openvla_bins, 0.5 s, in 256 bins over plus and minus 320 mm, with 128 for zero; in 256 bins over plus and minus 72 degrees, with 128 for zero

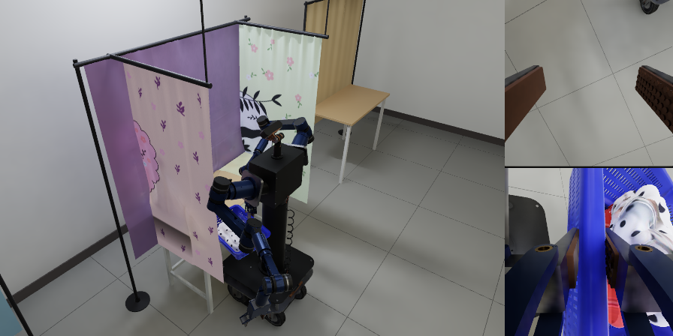R -10 322 2312, -1 97 -25, -63 -20 -75, 17. L 5 669 1635, -15 70 70, 89 -21 40, 75. Camera 1625, 0 -84 -55

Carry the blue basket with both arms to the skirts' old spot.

128 128 128 128 128 128 0 138 128 134 131 122 123 254
